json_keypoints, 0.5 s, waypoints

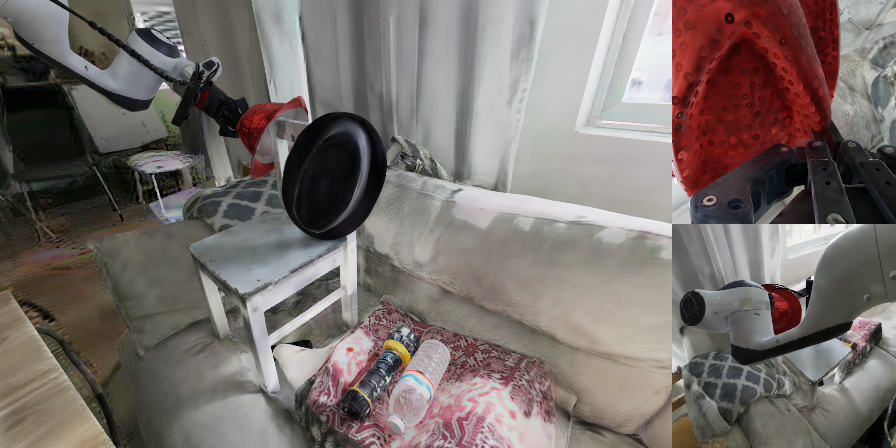R 710 304 480, 37 -62 -69, -16 69 -70, 6. Camera 160 -414 658, 68 57 -46, 62 -79 -6
{"arm": {"points": [665.1, 377.5, 563.3, 712.2, 294.4, 489.5, 707.9, 312.8, 470.8]}}

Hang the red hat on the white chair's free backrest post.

{"arm": {"points": [662.1, 376.8, 562.3, 709.0, 290.9, 489.2, 699.9, 324.1, 458.8]}}
